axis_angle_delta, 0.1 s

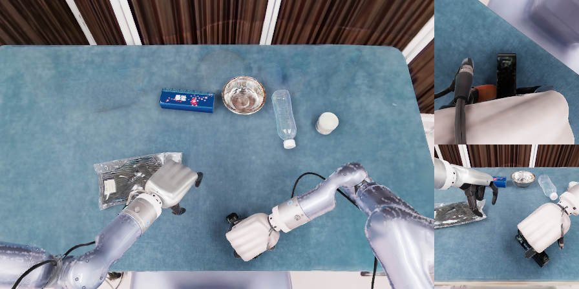R 272 -94 33, 2 -2 -100, -56 83 -3, 26, tips 2 94 116, -10 119 147, -15 76 83, -32 81 78, -49 78 72. L 365 49 105, -23 -38 -90, 87 -49 -2, 59, tips 8 84 129, 24 134 145, 24 81 83, 41 86 74, 58 82 68. Camera 222 -20 843, 35 0 -94, 0 -100 0

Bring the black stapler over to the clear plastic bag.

right position: -0.1 0.0 0.0; rotation: 0.05 -0.07 1.00 0.5; gripper: 5.9; thumb: 0.0 0.0 0.0
left position: 0.0 0.0 0.0; gripper: 5.9; index: 0.0 0.0 0.0
